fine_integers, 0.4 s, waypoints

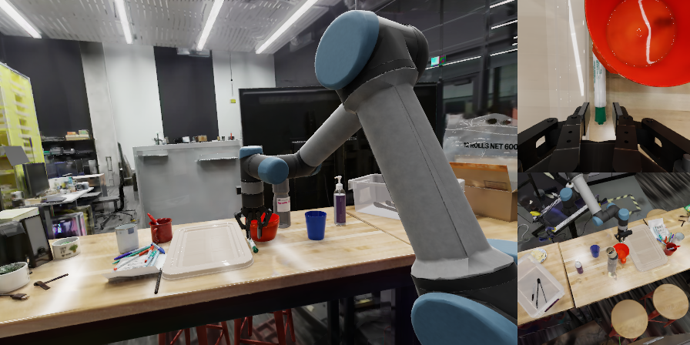R 639 22 62, 9 -4 -99, -45 -89 0, 27. Camera -25 535 382, 76 -63 -13, -64 -76 -6
63886,2234,6181,30301,-7254,1550,2678

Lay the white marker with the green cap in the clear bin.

64270,1648,2766,30458,-6810,1492,2708
